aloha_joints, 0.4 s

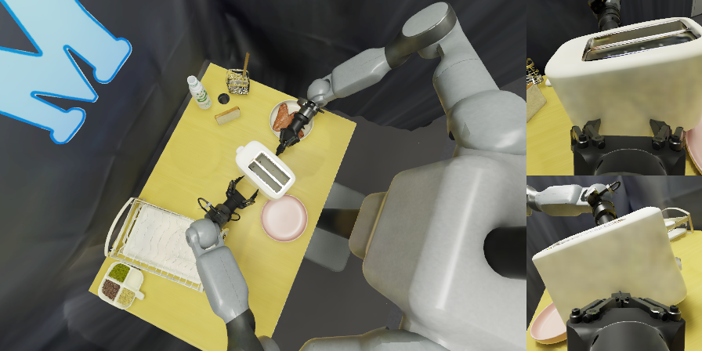R joints -9 25 -73 81 79 24 -52, 401 -123 122, 18 96 -23, 91 -25 -33, 0. L joints 5 -50 49 -72 -27 -16 60, 450 22 117, -18 -80 -57, -93 33 -17, 79. Camera 364 87 953, 6 -14 -99, -91 -41 0
[0.083, -0.879, 0.861, -1.253, -0.467, -0.276, 1.052, 0.89, -0.163, 0.440, -1.273, 1.418, 1.377, 0.419, -0.905, 0.00]

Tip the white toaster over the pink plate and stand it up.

[0.095, -0.865, 0.853, -1.316, -0.482, -0.268, 1.029, 0.89, -0.157, 0.442, -1.263, 1.449, 1.379, 0.412, -0.902, 0.00]
